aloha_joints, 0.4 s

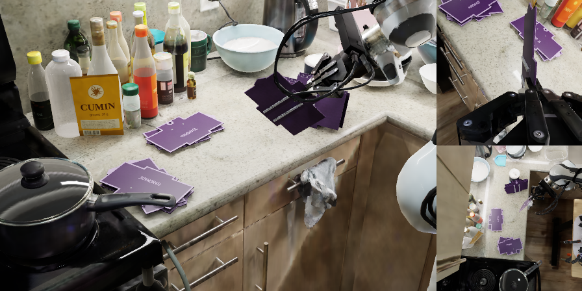R joints -31 14 -7 -125 69 123 33, 547 -230 169, 57 51 -64, 78 -57 25, 3. Camera -243 638 764, 66 -52 -54, -62 -78 0
[-0.544, 0.239, -0.127, -2.175, 1.212, 2.149, 0.579, 0.04]

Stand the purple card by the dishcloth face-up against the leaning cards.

[-0.412, 0.282, -0.163, -1.994, 0.807, 2.248, 1.229, 0.00]
